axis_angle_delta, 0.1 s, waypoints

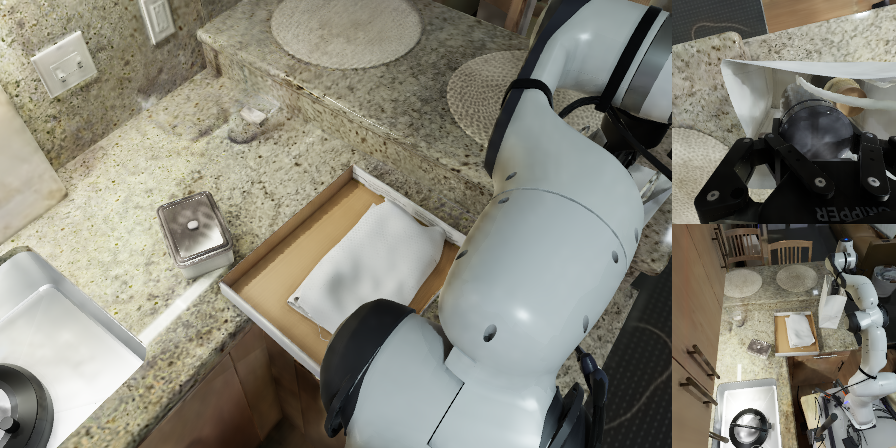R 747 -113 207, 3 -5 -100, -94 34 -5, 68. Camera 108 -24 804, 53 29 -80, 49 -87 0

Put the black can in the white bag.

position: 0.1 0.3 -0.2; rotation: 0.99 0.13 -0.01 2.5; gripper: 2.8
